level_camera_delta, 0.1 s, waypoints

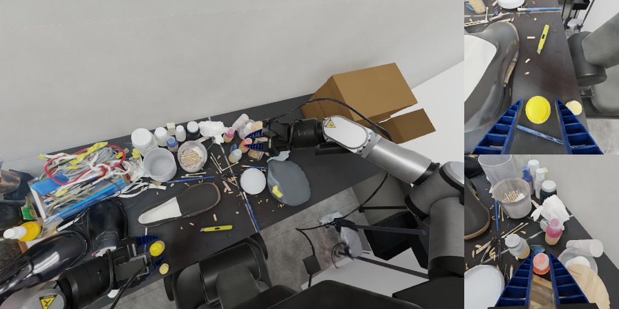R 193 657 240, -73 68 7, 10 1 99, 24. L -88 690 -108, 67 71 23, 33 0 -95, 53. Camera 735, 19 94 27, 98 -20 0

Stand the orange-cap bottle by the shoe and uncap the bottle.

R500485500500501500484 L500500499500500500501
